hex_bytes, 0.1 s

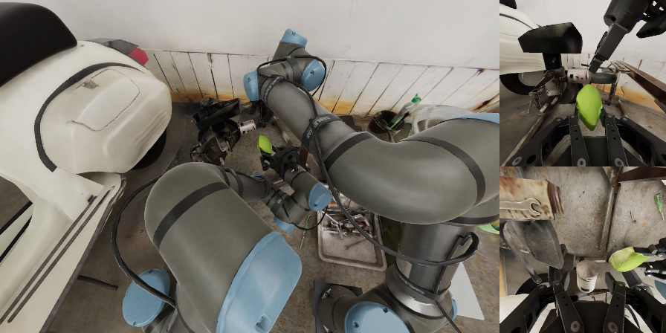R -4 538 543, -39 91 -16, 37 0 -93, 74. L 43 595 425, -45 30 84, 87 -4 49, 42. Camera 953, -4 86 50, 100 5 0

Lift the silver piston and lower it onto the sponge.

7F47FC8198077FF7FC260800800800800800800F9F
